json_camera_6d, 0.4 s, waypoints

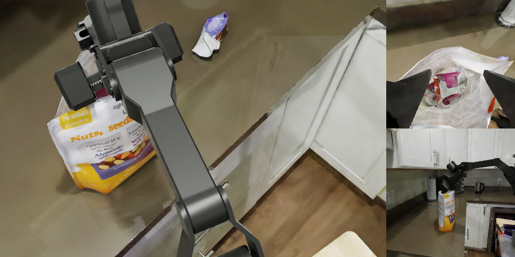R -127 -104 874, -29 -18 94, 88 -45 18, 86. Camera 988, 0 -45 -89
{"arm": {"position": [-0.127, -0.104, 0.874], "rotation": [-0.386, -0.877, -0.288, 0.877, -0.445, 0.181], "gripper": 0.086}}

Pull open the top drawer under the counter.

{"arm": {"position": [-0.119, -0.125, 0.835], "rotation": [-0.361, -0.884, -0.298, 0.887, -0.424, 0.181], "gripper": 0.086}}
